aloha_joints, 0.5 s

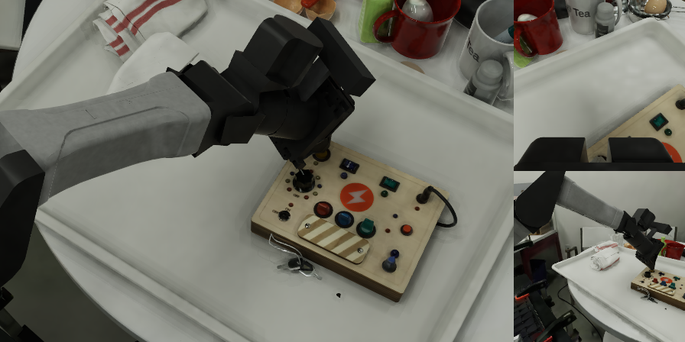R joints -12 147 119 -16 10 9, 614 -150 49, 66 -31 -68, -43 -90 0, 0. Camera 169 -383 817, 41 31 -86, 60 -80 0
[-0.204, 2.558, 2.076, -0.279, 0.174, 0.164, 0.00]

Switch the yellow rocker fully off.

[-0.204, 2.507, 2.071, -0.280, 0.167, 0.135, 0.00]
